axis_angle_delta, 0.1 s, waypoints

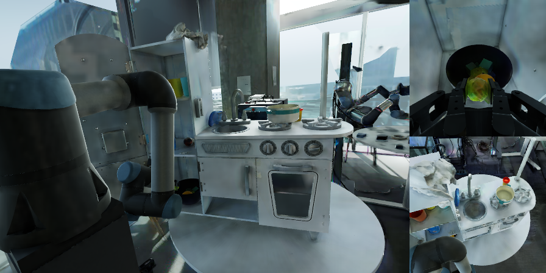R 498 283 221, 81 13 -57, 16 -99 0, 28. Camera -83 -371 646, 77 59 -24, 58 -81 -10

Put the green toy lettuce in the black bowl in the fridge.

position: 3.1 1.1 -1.5; rotation: 0.12 -0.98 0.13 3.9; gripper: 0.0
